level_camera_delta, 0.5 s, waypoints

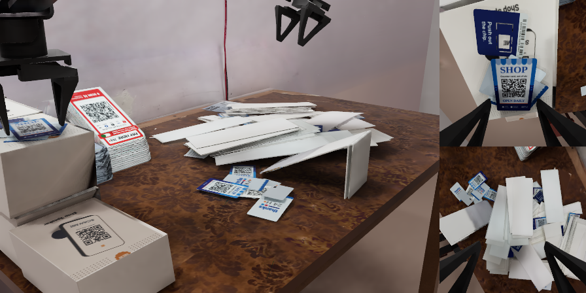R 158 97 1007, -38 91 -14, -33 0 94, 99. L -254 163 578, -2 100 3, 82 0 58, 67. Camera 358, 0 33 94, 100 1 0

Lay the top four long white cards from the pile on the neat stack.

R500500500500500501501 L508471516504507505532
